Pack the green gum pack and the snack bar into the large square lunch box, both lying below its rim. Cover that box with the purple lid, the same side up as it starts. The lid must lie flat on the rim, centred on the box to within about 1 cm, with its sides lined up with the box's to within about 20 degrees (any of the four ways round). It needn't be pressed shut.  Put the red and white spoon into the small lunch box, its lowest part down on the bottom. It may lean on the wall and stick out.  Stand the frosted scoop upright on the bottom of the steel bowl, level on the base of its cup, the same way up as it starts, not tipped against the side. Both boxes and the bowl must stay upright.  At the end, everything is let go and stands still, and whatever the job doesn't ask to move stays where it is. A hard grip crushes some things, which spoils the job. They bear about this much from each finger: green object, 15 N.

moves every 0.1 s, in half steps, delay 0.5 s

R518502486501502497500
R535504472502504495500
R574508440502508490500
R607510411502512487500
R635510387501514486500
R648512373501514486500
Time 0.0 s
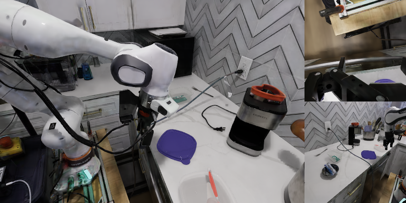C535 R484615345473596493483503599088e385524355

R656514371501514486500
R659516377502514487500
R661516377502514487500
R663516376501514486500
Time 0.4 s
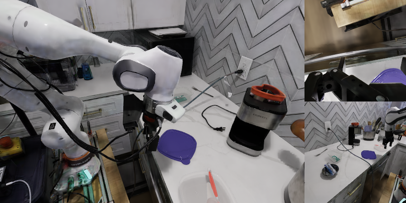C535 R494617337481598497489501599088e392522354

R661514377500514487500
R657514378499512485500
R633512397498510488500
R609510415498506492500
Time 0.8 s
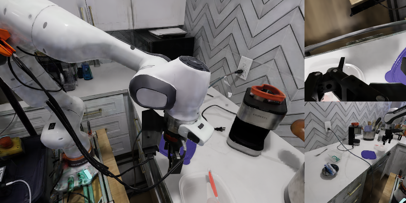C535 R514619320489599499497500600088e410521355

R573504445499502494500
R547498466
R530494479
R520490487
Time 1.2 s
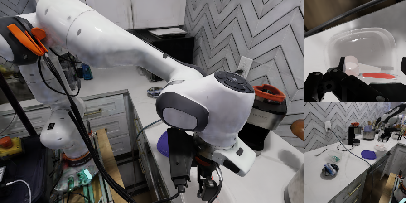C535 R532621306497600501504499600088e428522355

R514490488
R510494490
R505498493
R504502498
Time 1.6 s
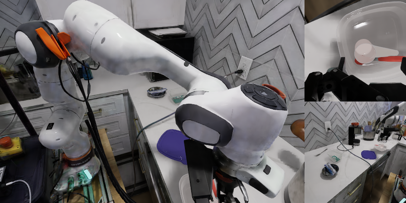C535 R541623299499600500506500600088e440526356

hold
hold
hold
hold
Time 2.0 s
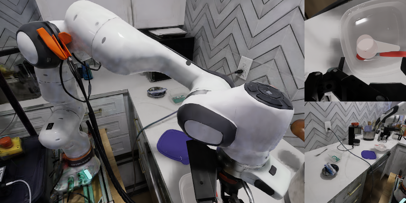C535 R543621298501600500506500600088e441526355

hold
hold
hold
hold
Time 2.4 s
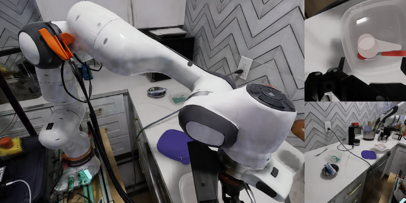C535 R543622297500600500506500600088e442527355

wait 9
R498514501501504502476
R499532503501506502476
R501560502500508500480
R503588501498512501490
R507592496497512499500
R510588493497510499500
R509572491496508497500
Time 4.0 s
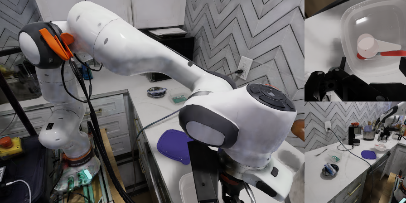C535 R544622298500600500506500600079e442527355

R509560491495506496500
R508542489495504496500
R506528490495504496500
R506518490497504495500
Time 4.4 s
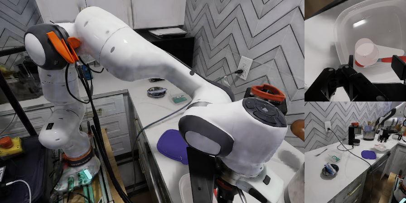C535 R543631299499600502509498600064e445528356

R506512490497504495500
R504512491497504495500
R504512491
R502512492
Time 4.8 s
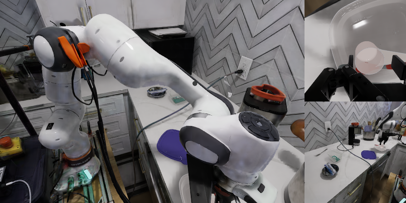C535 R543638299498600501510499599064e448530356

R500510496
R501506497
hold
hold
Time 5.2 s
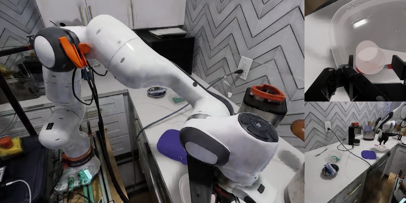C535 R544639298499600501511500599064e448530356

hold
hold
hold
R500498500500498500472
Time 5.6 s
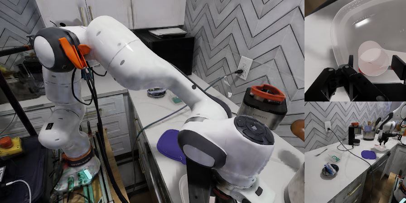C535 R544640298500600500512500599064e448530356

R500498500500498500472
R500498500500498500476
R500498500500498500486
R500498500500498500488
R500500500500498500488
R500500500500498500488
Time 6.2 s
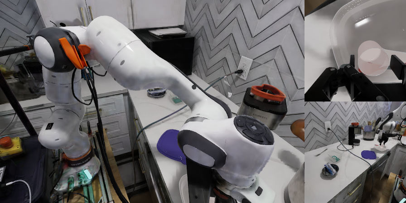C535 R544640298500600500512500599055e448530356

hold
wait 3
R500476500
R500454500
R500404504
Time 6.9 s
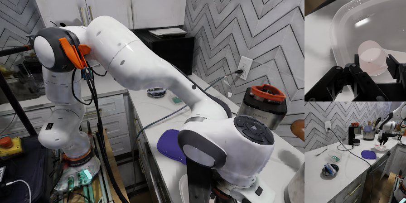C535 R544640298500600500512500599048e448530356

R496360509
R492356557
R492370600500504504490
R492414647499504507490
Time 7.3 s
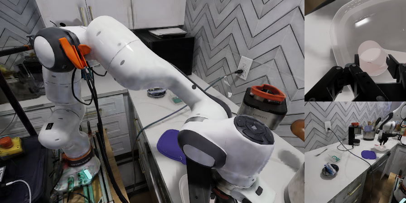C535 R545639298501600500511500599048e447529356

R495450673498504508490
R493484678498504508490
R488502677498504508490
R484512670498506508490
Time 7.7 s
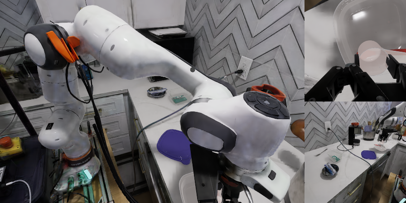C535 R547624301503600501510499600048e443527356

R484514665497506506490
R487516661496506505490
R490518660495504503490
R495522659494504501490
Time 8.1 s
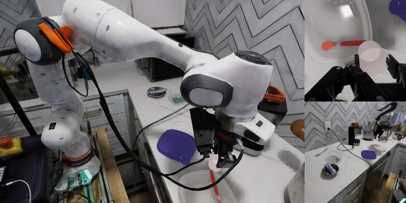C535 R551615327503600502509498600048e436524359

R498524658494504501490
R503528655493506499490
R510530654493506499490
R512554632493506499490
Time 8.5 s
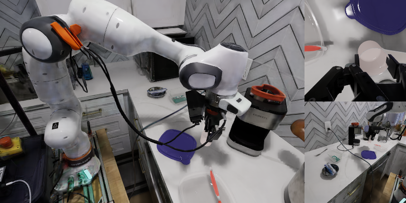C535 R551618355500600502510498600048e434524364

R517574611494506501490
R518588563494506501490
R516596526494506501490
R514582501496506500490
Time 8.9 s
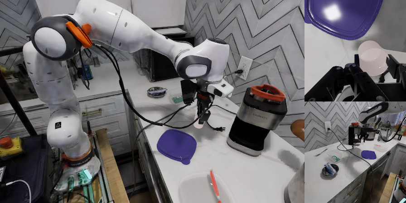C535 R551620382500600503509497600048e435524368

R508566494496506500490
R502538495
R498518496
R498506496
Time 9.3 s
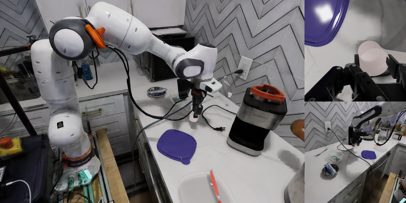C535 R552630399500600502509498600048e440526373

R496502497
R495502496
R495502496
R496500497
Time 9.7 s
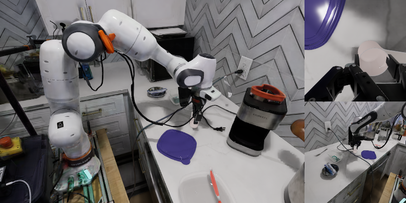C535 R554640399500600500509500600048e445529375

hold
hold
hold
hold
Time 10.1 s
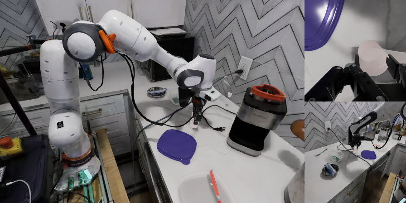C535 R554641399500600500512500599048e445529376

hold
hold
R496498497500498500515
R498498496500500500514
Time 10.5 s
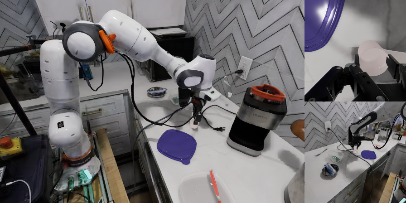C535 R554641399500600500512500599048e445529376

R499498498500500500514
R501498497500498500505
hold
hold
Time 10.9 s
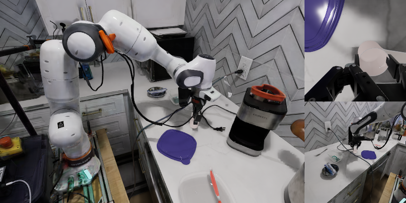C535 R553641399500600500512500599048e445529376

hold
hold
hold
hold
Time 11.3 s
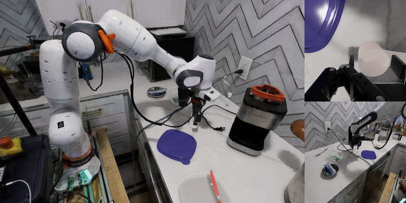C535 R553641399500600500512500599062e444529376

hold
R500476500
R500452500
R498408517503498501468
R493372533504496503468
R487368582508486502472
R479380627511478503482
R474418664514470504492
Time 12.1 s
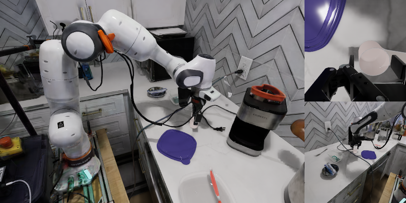C535 R553640399500600500511500599062e444528375

R472448685517468507500
R473486691519466510500
R479512690519466510500
R485538685520468512500
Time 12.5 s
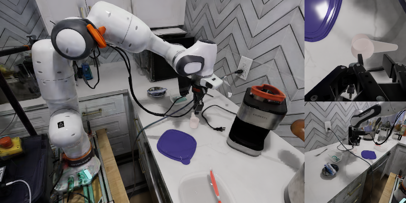C535 R553623404503600502507497600034e439526374

R492556681518468513500
R501556651516474509500
R510548624513480507500
R515530583510488506500
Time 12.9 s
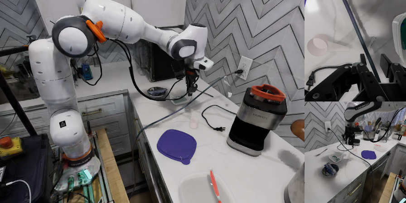C535 R547614433502599511488489599030e438526377

R517514552509494504500
R516504534508498502500
R514500526506500503500
R511502526506502503500
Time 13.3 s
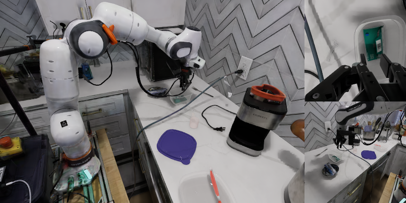C535 R543620452496599517475483595030e442529383

R511504524506502503500
R509506520505500504500
R508506514
R504504507
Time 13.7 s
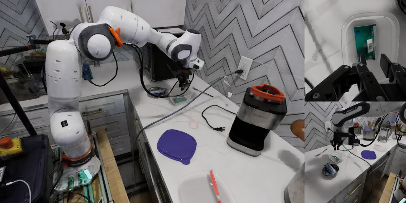C535 R544623457495598518472482594030e445532386

hold
R495498498
R494496497
R493496495
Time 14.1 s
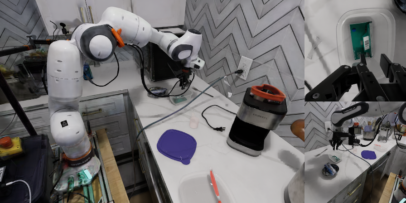C535 R545622460495598520472479594030e446532386

R494496497
R495498496
R496498497
R496498497
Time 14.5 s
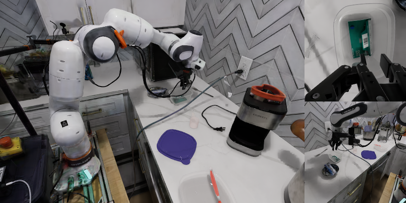C535 R546623461494598521472478594030e448533387

R496498497
R496498497
R496498497
R496498497
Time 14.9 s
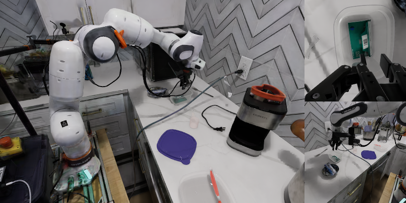C535 R546623461494598521472478594030e448533387

R496498497
R496498497
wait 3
R498502496
R498502496
R496522502500494500500
R494542506500488500500
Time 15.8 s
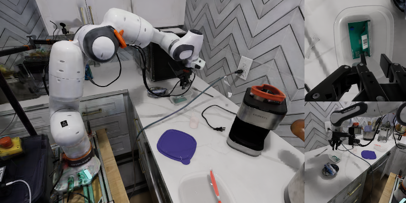C535 R545623461494598521472478594030e448533387

R493562513500482500500
R497578520501480497500
R506578524503484496500
R512574523503490496500
R517564523503494496500
R518558522504498495500
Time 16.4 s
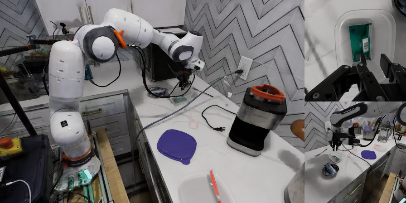C535 R543626460491598519468479592030e448534387

R517552523504500495500
R516552521504500495500
R515540519504500495500
R518528517503502494500
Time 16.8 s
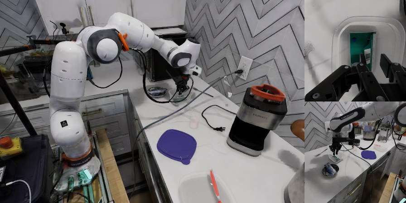C535 R541635462489598518462479590030e450535389

R516516521503502494500
R513508525503502494500
R511502528504502495500
R511496528
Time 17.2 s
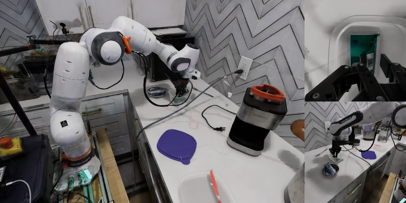C535 R540641463489598518461479589030e451537390

R511492528
R512486527502504495500
R513488525502504495500
R514490522502504495500
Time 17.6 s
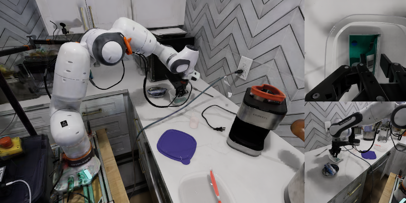C535 R540642464489598518460479589030e452537391

R513490520501504497478
R513490520501504497478
R512492518501504497482
R511494517501504497492
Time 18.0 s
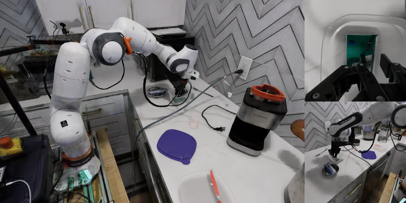C535 R540641465489598519459478589030e452537391

R510496515
R510496515
R510496515
R510498515
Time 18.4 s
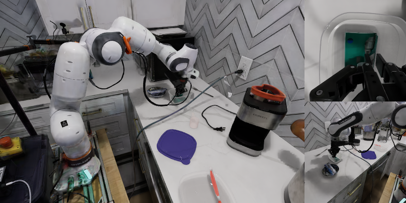C535 R540640466490598519459478588007e451537391

R510500510
R510504506
R510506502
R509508500
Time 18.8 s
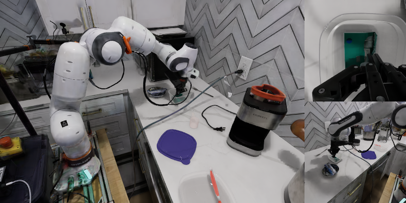C535 R540640467490598520459478589007e451537391

R507508501
R505506502
R504502503
R501500502
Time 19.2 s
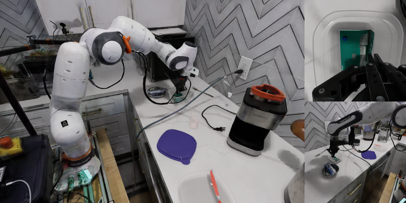C535 R540639468491598520460478589007e451537391

hold
hold
hold
hold
